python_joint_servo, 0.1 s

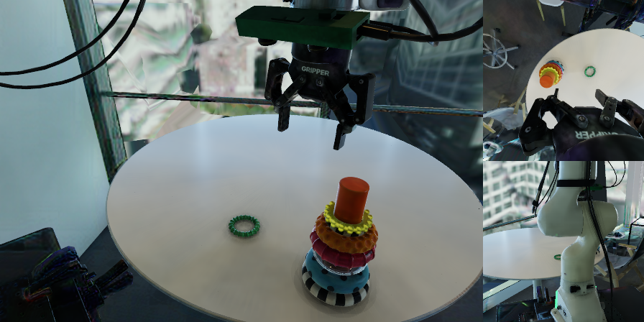R joints -2 4 -17 -120 3 124 -30, 527 -171 234, 0 2 -100, -18 98 2, 88. Camera 191 -426 417, 56 68 -47, 77 -63 0
arm.servo_j([-0.032, 0.067, -0.297, -2.098, 0.061, 2.158, -0.524])
arm.gripper.move(0.088)

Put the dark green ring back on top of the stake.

arm.servo_j([0.009, 0.004, -0.264, -2.192, 0.008, 2.197, -0.395])
